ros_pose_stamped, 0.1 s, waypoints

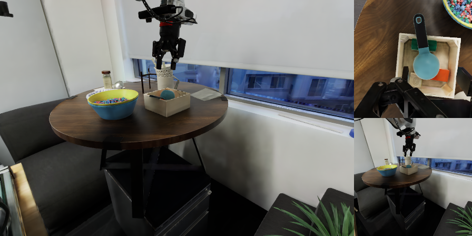R 597 23 159, -29 -9 -95, -10 99 -6, 70. Camera 158 -480 262, 63 65 -42, 71 -71 -2
pose: {position: {x: 0.5970, y: 0.0228, z: 0.1594}, orientation: {x: 0.045, y: -0.987, z: 0.039, w: 0.147}}
gripper: {position: 0.0696}

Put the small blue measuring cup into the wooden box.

finished: true
